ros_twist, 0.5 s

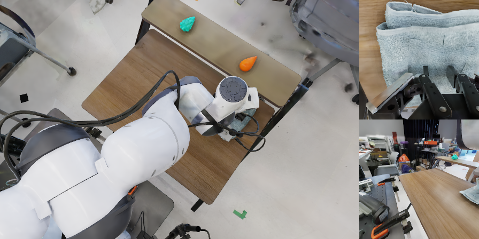R 731 -207 26, 21 -1 -98, 0 100 -1, 35. Camera 381 -259 948, 22 18 -96, 64 -77 0

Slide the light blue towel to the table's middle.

twist: {linear: {x: -0.005, y: 0.121, z: 0.001}, angular: {x: 0.00, y: 0.00, z: 0.00}}
gripper: {position: 0.036}
